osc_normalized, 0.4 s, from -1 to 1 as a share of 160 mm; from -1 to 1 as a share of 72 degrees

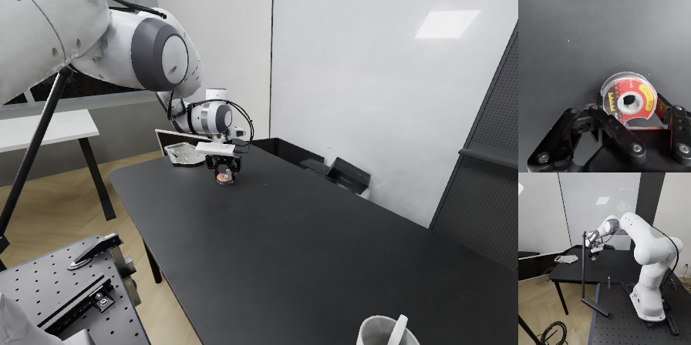R 622 417 24, 1 0 -100, -58 82 -1, 66. Camera 150 -319 518, 58 66 -48, 75 -66 0

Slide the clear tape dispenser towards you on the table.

[0.000, 0.001, 0.032, 0.000, 0.000, 0.000, 0.43]
